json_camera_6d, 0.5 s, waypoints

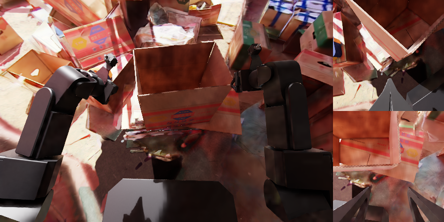R 273 -100 545, -7 -2 100, 99 -10 7, 59. L -185 -72 528, 27 -1 96, 80 55 -22, 0. Base. Camera 1073, 1 -51 -86
{"right": {"position": [0.273, -0.100, 0.545], "rotation": [-0.100, -0.995, -0.024, 0.992, -0.102, 0.068], "gripper": 0.059}, "left": {"position": [-0.185, -0.072, 0.528], "rotation": [0.533, -0.832, -0.154, 0.803, 0.555, -0.219], "gripper": 0.000}, "base": [0.000, 0.000, 0.000]}

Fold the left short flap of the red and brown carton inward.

{"right": {"position": [0.274, -0.099, 0.545], "rotation": [-0.097, -0.995, -0.020, 0.993, -0.099, 0.067], "gripper": 0.060}, "left": {"position": [-0.185, -0.072, 0.528], "rotation": [0.527, -0.836, -0.149, 0.805, 0.548, -0.225], "gripper": 0.000}, "base": [0.024, -0.003, 0.000]}
